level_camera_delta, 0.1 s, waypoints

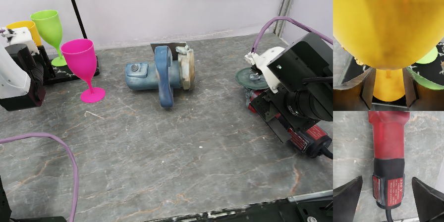R 260 353 356, 9 67 74, 80 -49 34, 80. L -435 386 644, -38 7 92, 92 0 38, 45. Camera 441, -2 68 73, 100 4 0

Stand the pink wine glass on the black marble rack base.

R500500500500500500501 L502495495501500500506
